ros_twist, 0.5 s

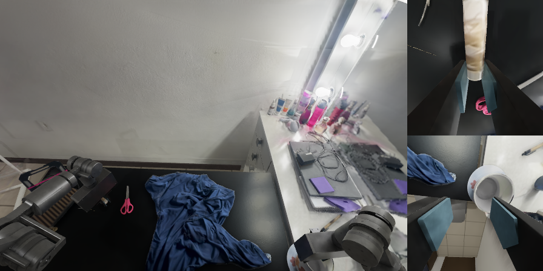R 217 -333 168, 1 0 -100, 8 -100 0, 48. L 464 415 5, 0 0 -100, 86 -52 0, 17. Base. Camera 78 -1 821, 69 -2 -72, -1 -100 1

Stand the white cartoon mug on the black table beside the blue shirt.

right_twist: {linear: {x: 0.000, y: 0.000, z: 0.000}, angular: {x: 0.00, y: 0.00, z: 0.00}}
right_gripper: {position: 0.048}
left_twist: {linear: {x: -0.009, y: -0.065, z: 0.160}, angular: {x: 0.01, y: 0.00, z: 0.02}}
left_gripper: {position: 0.000}
cmd_vel: {linear: {x: 0.000, y: 0.000}, angular: {z: 0.000}}
